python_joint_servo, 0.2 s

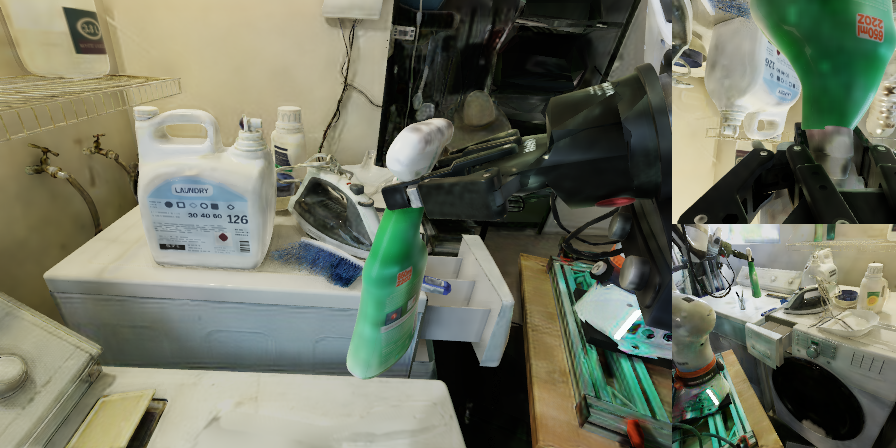R joints 30 -8 37 -127 -70 118 110, 387 445 378, 89 -12 -44, 11 99 -5, 34. Camera 330 719 485, 36 -81 -47, -90 -43 4
arm.servo_j([0.532, -0.144, 0.641, -2.221, -1.230, 2.052, 1.921])
arm.gripper.move(0.034)

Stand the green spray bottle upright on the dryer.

arm.servo_j([0.532, -0.065, 0.656, -2.236, -1.322, 2.082, 2.010])
arm.gripper.move(0.000)
